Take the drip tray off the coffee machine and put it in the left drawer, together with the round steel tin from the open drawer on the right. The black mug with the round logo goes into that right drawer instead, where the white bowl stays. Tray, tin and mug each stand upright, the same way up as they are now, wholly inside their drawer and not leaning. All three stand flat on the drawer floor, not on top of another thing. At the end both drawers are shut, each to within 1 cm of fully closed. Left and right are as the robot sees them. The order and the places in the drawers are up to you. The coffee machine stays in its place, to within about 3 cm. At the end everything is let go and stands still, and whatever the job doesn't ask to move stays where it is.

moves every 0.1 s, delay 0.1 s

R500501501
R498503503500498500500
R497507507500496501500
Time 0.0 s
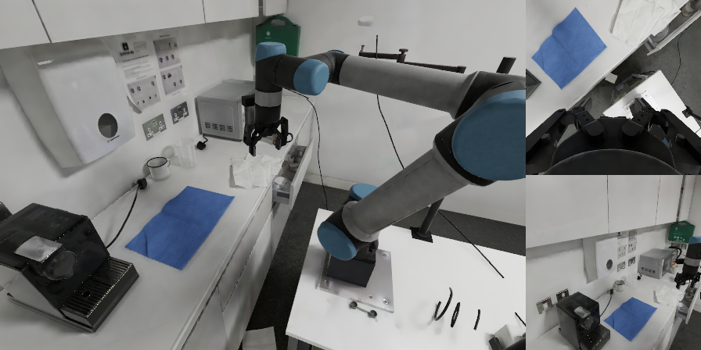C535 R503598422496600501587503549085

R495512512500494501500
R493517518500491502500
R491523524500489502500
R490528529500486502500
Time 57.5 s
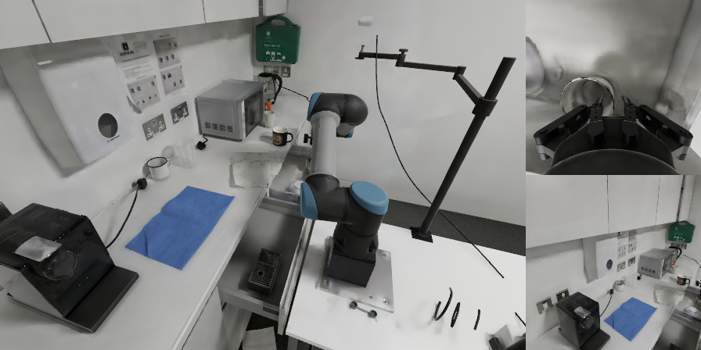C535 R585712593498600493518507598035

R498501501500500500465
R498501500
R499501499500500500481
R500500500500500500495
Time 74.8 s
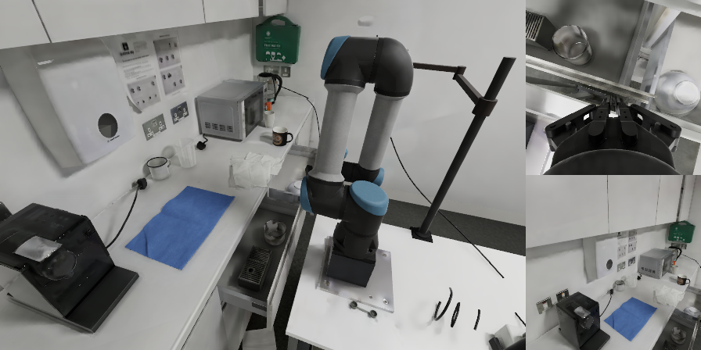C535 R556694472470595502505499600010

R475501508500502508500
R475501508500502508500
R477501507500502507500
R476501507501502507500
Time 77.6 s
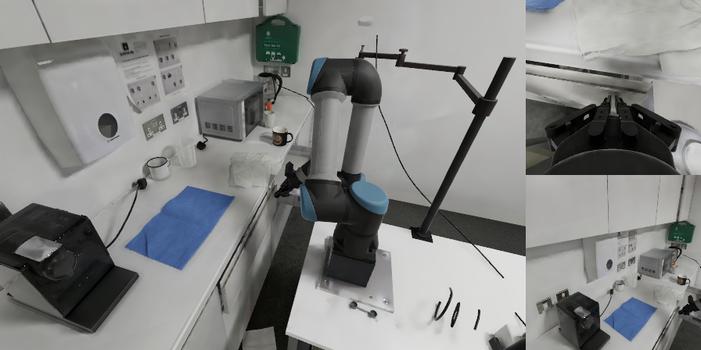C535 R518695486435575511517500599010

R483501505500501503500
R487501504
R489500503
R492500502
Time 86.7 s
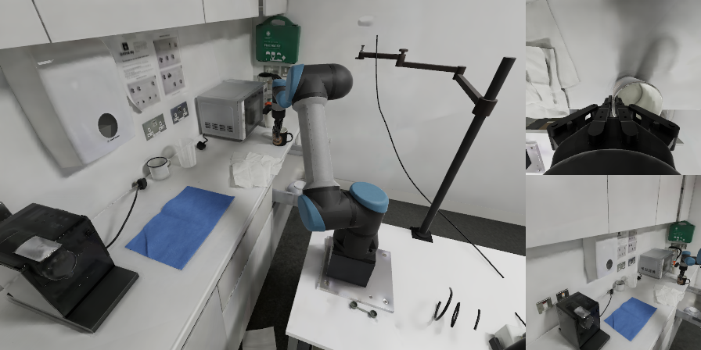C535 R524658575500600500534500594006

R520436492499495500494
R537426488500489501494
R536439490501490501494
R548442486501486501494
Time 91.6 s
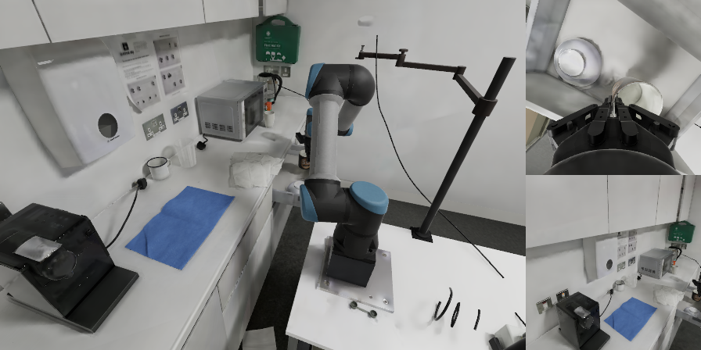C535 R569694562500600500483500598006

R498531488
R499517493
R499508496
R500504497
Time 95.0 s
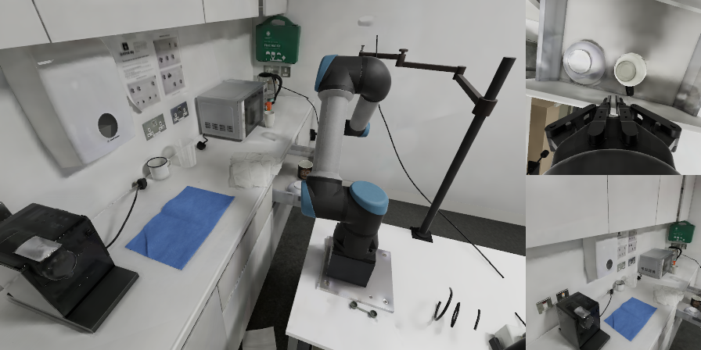C535 R583685554491600502515499599010

R550464482501530508500
R538472486501523506500
R527480489501515504500
R516487493501509502500
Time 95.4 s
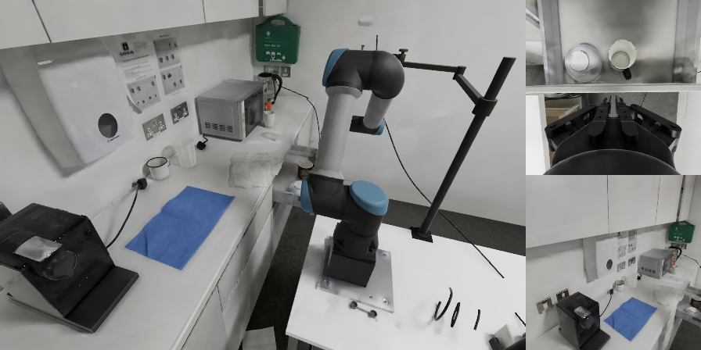C535 R594678550485599506537500593010

R509492496500504501500
R505495497
R503496498
R502497498
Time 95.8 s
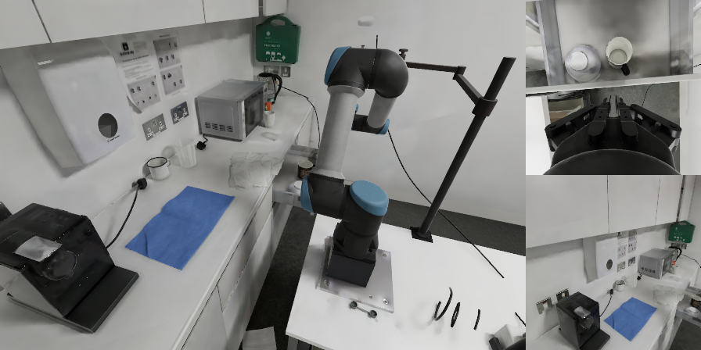C535 R597676549484599507542500591010

R501498499
hold
hold
hold
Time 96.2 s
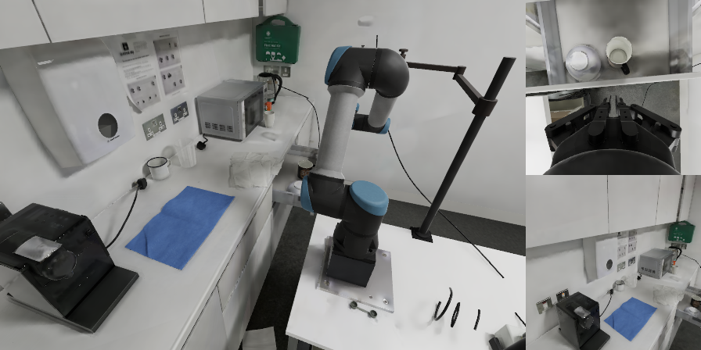C535 R598675548484599507542500591010

hold
R499507500
R498513500
R498519501
R498524500
R498526500
R497528500
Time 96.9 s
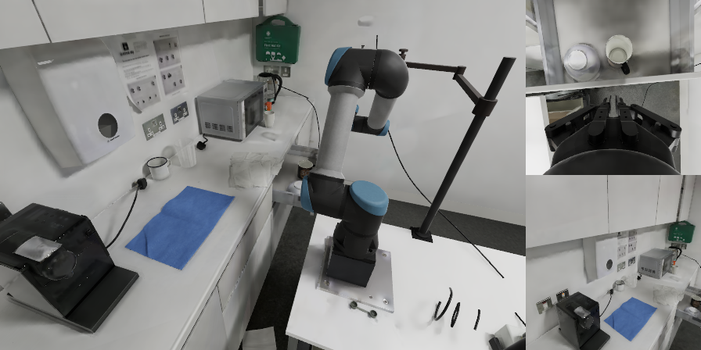C535 R598678548484599507542500591010

R497523500
R497524500
R497524500
R497526500
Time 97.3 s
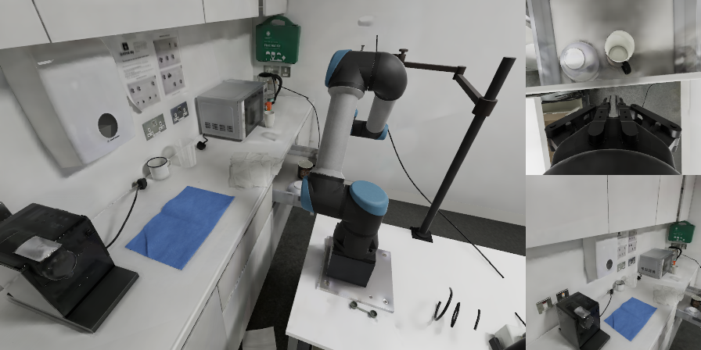C535 R597683549484599507542500591010

R497528500
R497529500
R497529500
R497524499
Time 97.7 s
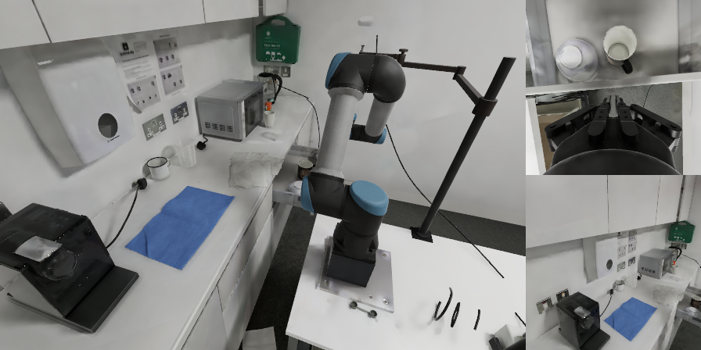C535 R597689549484599507542500591010

R491518501501500502500
R485513503501500504500
R480509505502500505500
R477507506502500506500
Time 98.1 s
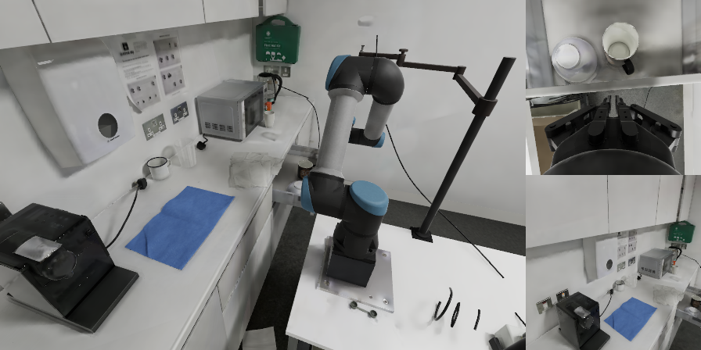C535 R596693549483598508542500591010

R475506507502500507500
R474505507502499507500
R473505507502499507500
R474505507502499507500
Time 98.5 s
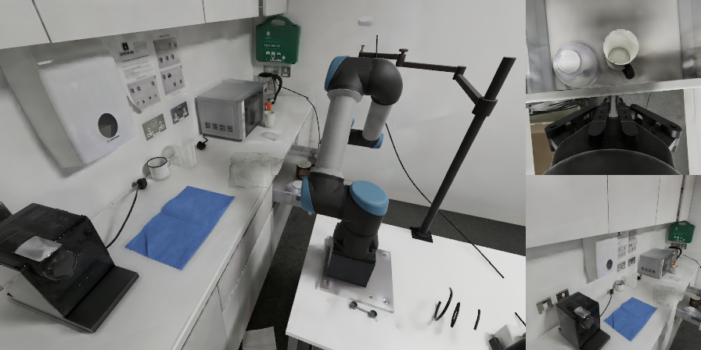C535 R592693551479597510543500590010

R474505508502499507500
R474505508503499507500
R474504508503499507500
R473504508503499507500
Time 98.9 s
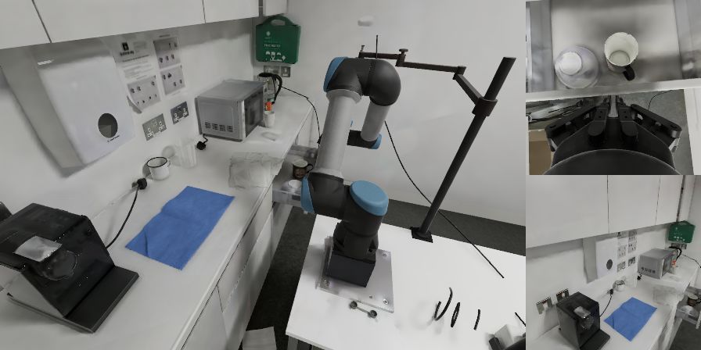C535 R586693553473596512542500591010

R473504508503500507500
R473504508502500507500
R473504509502500507500
R474504508502499506500
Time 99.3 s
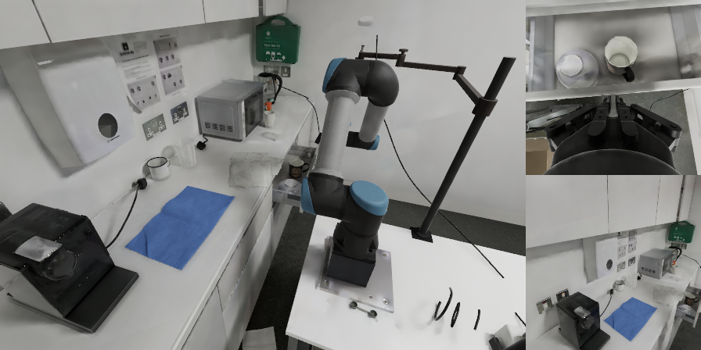C535 R580694555468594515542500591010

R474504508502499506500
R474504508503499507500
R474504508503499507500
R473504508503499507500
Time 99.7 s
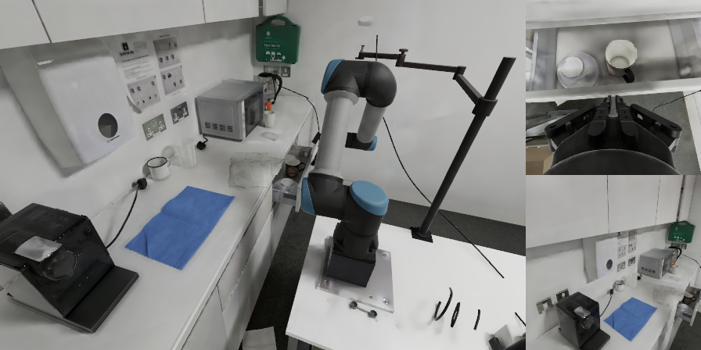C535 R575694557463592517541500591010

R473504509503499507500
R473504509502499507500
R473504509502499507500
R475504508502499507500
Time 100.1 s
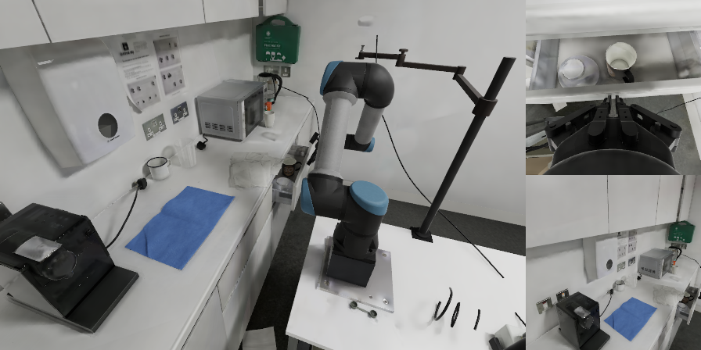C535 R569694559458589519541500591010

R474504508502499507500
R474504508503500507500
R474504508503500507500
R473504508503500507500
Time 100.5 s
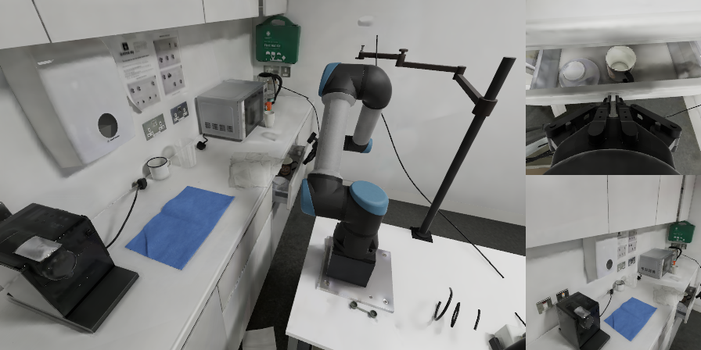C535 R564694561453586521541500591010

R473504508503499507500
R473504508502499507500
R473503508502499507500
R474503508502499506500
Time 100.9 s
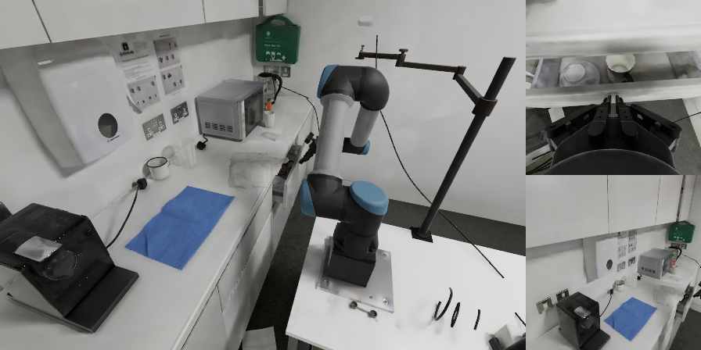C535 R558694563449583523541500591010

R474503508502499506500
R474503508503499507500
R474503508503499507500
R473503508503499507500
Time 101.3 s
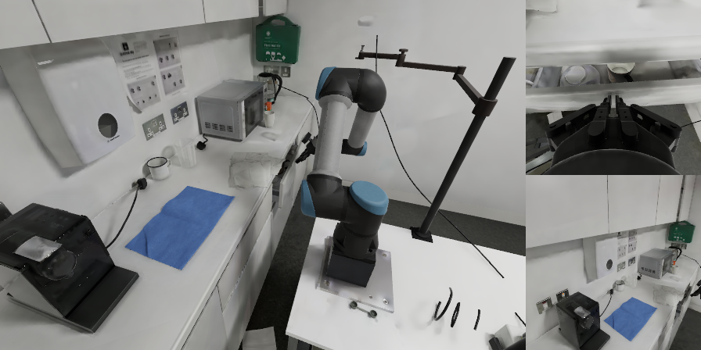C535 R553694565444580524540500592010

R473503508503499507500
R472503509503499507500
R472503509503499507500
R474503508502499507500
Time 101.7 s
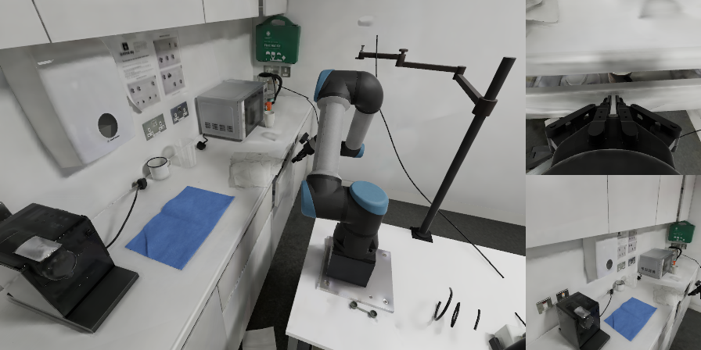C535 R547695567440576526540500592010

R477503507502500505500
R480503506501500504500
R484503504
R487502503
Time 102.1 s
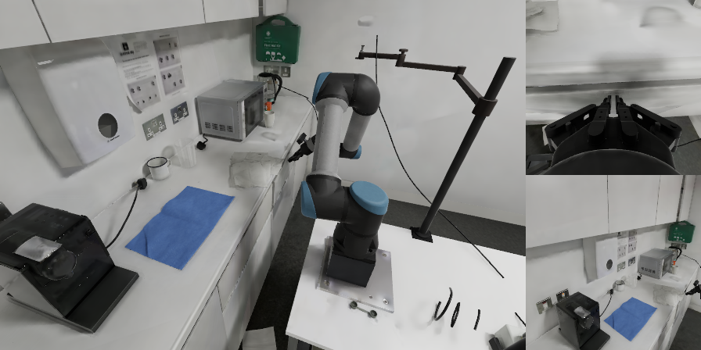C535 R542695569437573527540500592010

R490502502
R493502501
R494502501
R495503501
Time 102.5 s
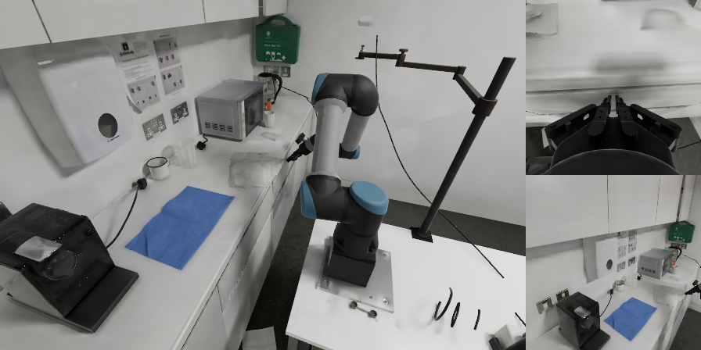C535 R540695569436572528540500592010

R513489495
R530476489
R542459485498499496540
R548444483497498492540
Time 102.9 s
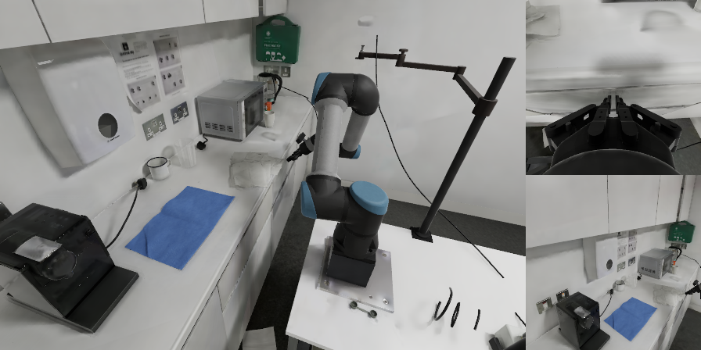C535 R542693569436572527539500592010

R545431485495497485540
R541423486493497479540
R530438489494497482540
R527434490493497480540
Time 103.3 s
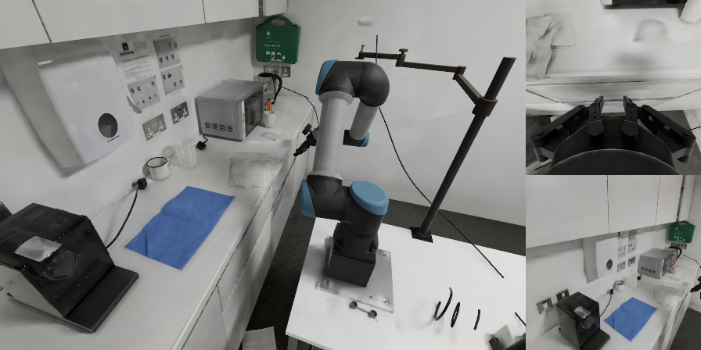C535 R552679565443579523538500593046

R525431491492497478534
R520444493494497482534
R515458495496498487520
R510473497498499492506
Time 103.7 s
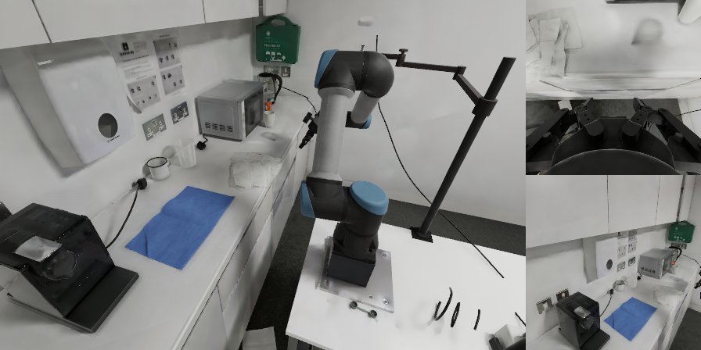C535 R557665563456588516535501594082

R506484498499499496500
R504491499
R503494499
R502495500
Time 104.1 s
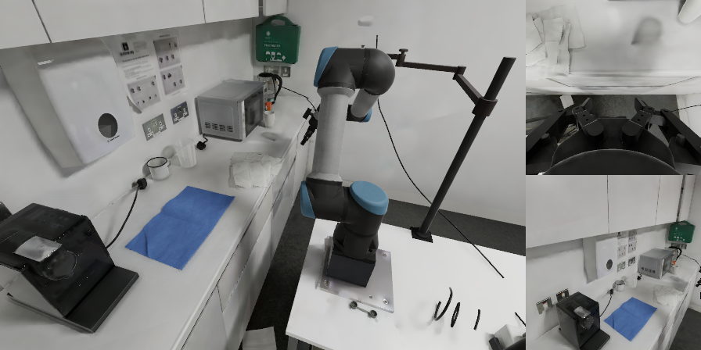C535 R558660562460590514535501594085

R502497500
hold
hold
hold
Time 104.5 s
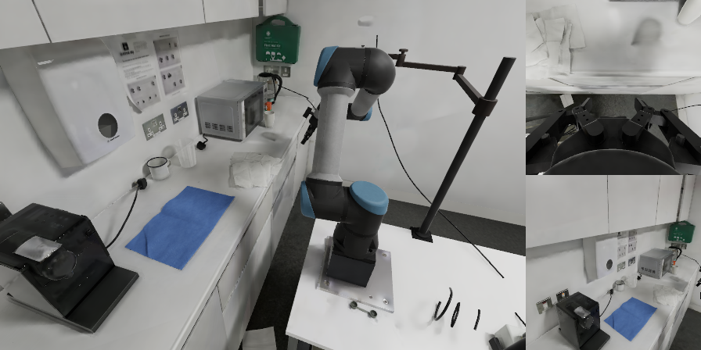C535 R559659562460591514534500594085

hold
hold
hold
hold
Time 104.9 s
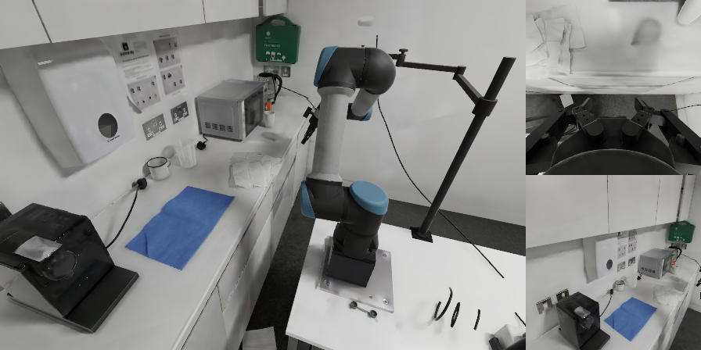C535 R559659562460591514534500594085

hold
R499502499
R499502499
R499502499
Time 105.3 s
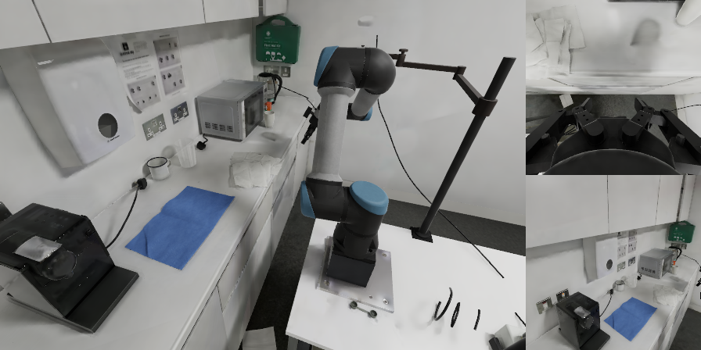C535 R559659563460591515534500594085

R499502499
R499502499
hold
hold
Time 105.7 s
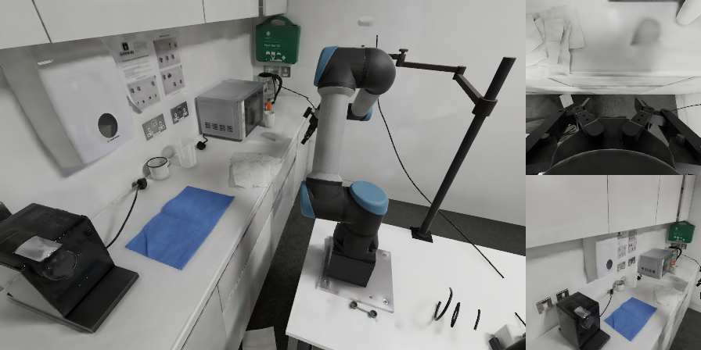C535 R559659562460591514534500594085

done
